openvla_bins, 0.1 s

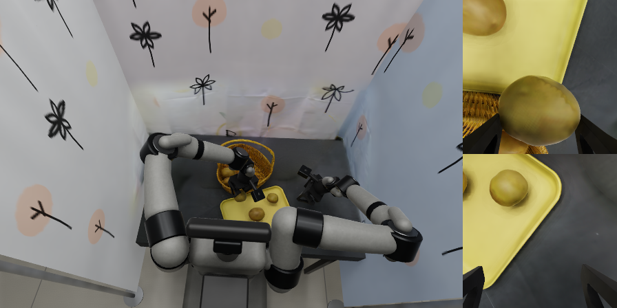R 301 163 1159, -49 34 81, 55 -60 58, 75. L 33 158 1130, -20 70 68, -82 27 -51, 55. Camera 1197, 2 -51 -86

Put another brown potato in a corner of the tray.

128 128 128 128 128 128 211 129 146 122 130 118 117 141
